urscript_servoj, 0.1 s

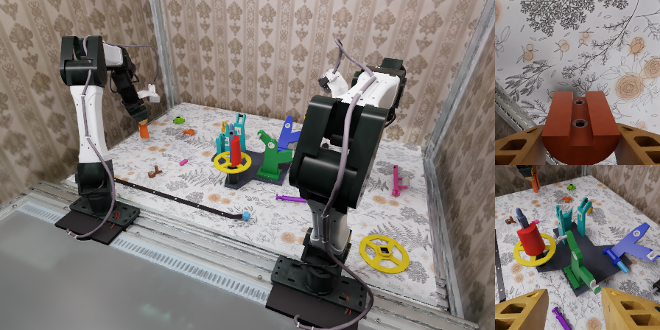R joints -10 66 63 -54 -59 -54, 270 -205 276, 42 79 -45, 89 -46 1, 39. L joints 26 117 97 -66 10 61, 377 463 95, 14 -12 -98, -57 -82 2, 47. Camera -405 -304 598, 76 31 -58, 38 -92 0
servoj([-0.1702, 1.1525, 1.1030, -0.9448, -1.0259, -0.9388]) # right
rq_move(148) # right
servoj([0.4475, 2.0386, 1.6938, -1.1460, 0.1794, 1.0700]) # left
rq_move(127) # left

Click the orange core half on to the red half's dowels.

rq_move(146) # right
servoj([0.3714, 1.8711, 1.6240, -1.2170, 0.1783, 1.0524]) # left
rq_move(251) # left
